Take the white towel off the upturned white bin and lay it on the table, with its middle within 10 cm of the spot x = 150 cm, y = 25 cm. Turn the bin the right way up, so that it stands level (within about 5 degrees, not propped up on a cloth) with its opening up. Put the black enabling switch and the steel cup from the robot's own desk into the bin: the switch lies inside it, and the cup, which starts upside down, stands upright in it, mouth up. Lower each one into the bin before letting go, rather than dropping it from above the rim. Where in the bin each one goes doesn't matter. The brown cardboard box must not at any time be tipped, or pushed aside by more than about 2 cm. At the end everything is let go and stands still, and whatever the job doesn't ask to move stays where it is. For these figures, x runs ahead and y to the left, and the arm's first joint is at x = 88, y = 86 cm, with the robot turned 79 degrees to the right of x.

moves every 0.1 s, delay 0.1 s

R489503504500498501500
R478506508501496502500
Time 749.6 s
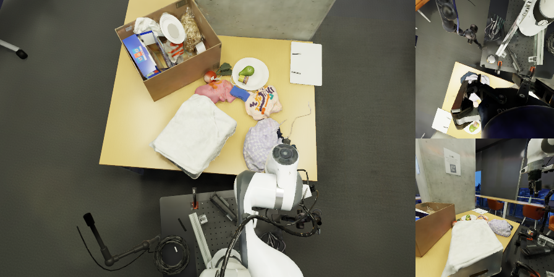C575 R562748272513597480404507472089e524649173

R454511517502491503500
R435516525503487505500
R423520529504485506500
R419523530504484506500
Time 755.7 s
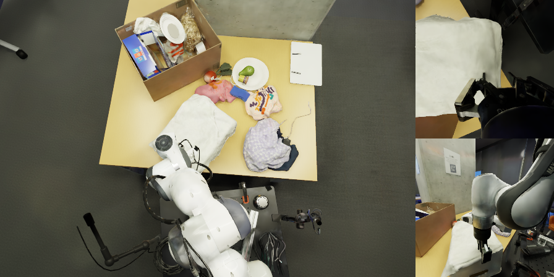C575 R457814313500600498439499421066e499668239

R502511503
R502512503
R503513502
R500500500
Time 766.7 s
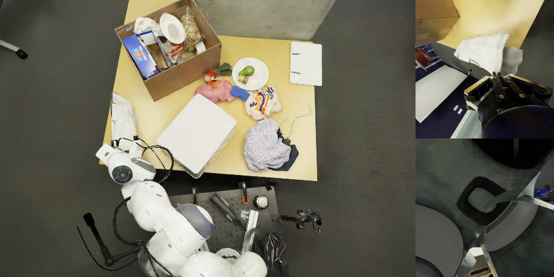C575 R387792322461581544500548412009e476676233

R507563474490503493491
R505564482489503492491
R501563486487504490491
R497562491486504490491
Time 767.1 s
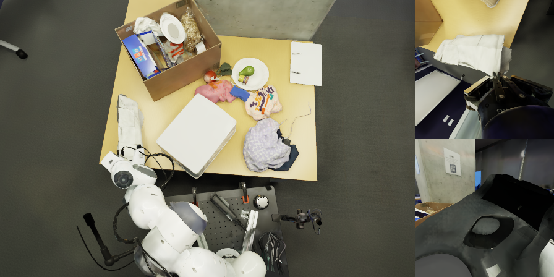C575 R389810314468587537505540409009e472682235

R495561495486504490491
R494562498486503490491
R493564498485502490491
R493547498488502493491
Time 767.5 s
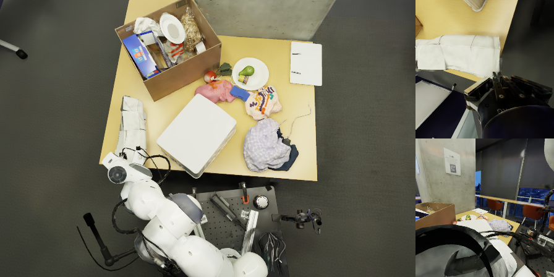C575 R389827311479594527507529404009e470692241

R493530499492502497491
R495515499495502499491
R497508497495502499491
R499506495495502499491
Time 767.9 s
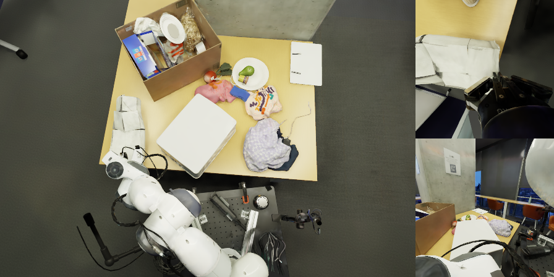C575 R387835312482596522508524403009e468700245

R500506494495502499491
R500505494496501500491
R501505495
R501503497
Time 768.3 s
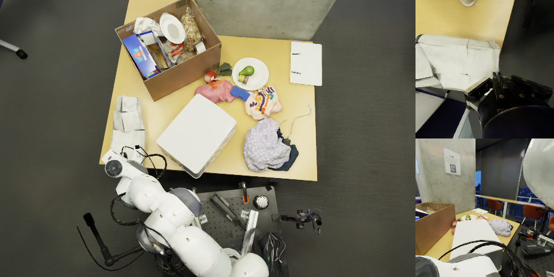C575 R387836312483597519506521402009e469700246

R501501498
hold
hold
hold
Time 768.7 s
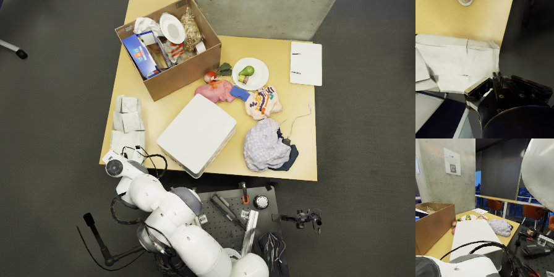C575 R387837311483597518506520402009e469701246

hold
R500499500501500500514
hold
R500497500501500500526
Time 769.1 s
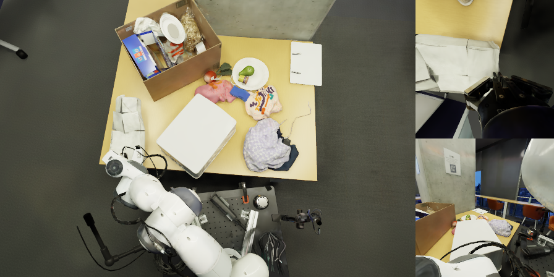C575 R387837311483597518506520402014e469701246

R500497500501500500517
R503480503502500501517
R507463506503500502508
R517443510503504504509
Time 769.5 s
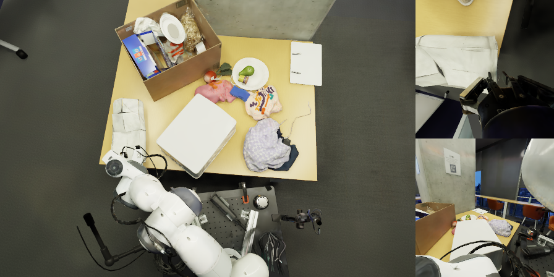C575 R387836312483597519506520402040e470699246

R528428512503509506500
R544423513501517508500
R555423512498525510500
R559430511495534512500
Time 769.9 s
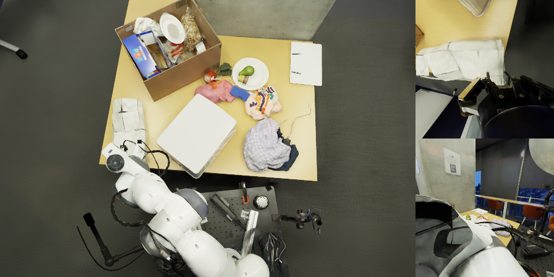C575 R392819319479595523496523403045e475689244

R559436511493541513500
R551448510491546513500
R543458509490549513500
R536468510488552512500
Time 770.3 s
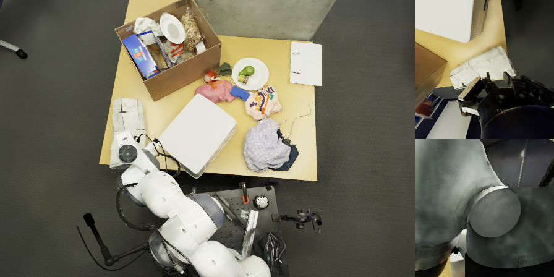C575 R406802326477594525455513411045e485676240

R533475512487554511500
R530479514486555510500
R527480515486555510500
R524480517486555510500
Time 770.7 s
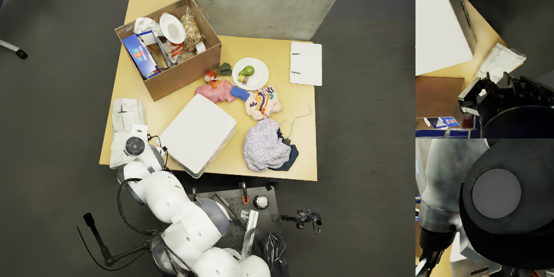C575 R415796331478595524416494446045e487672237

R522479520486555510500
R522480522486556510500
R522481523486556510500
R522482523486557509494
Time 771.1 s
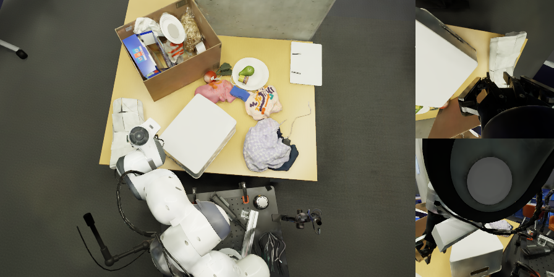C575 R422791336480596521402479500045e487671236

R522484524486557509494
R521487525487557508490
R521490527488557507495
R521494528488557507488
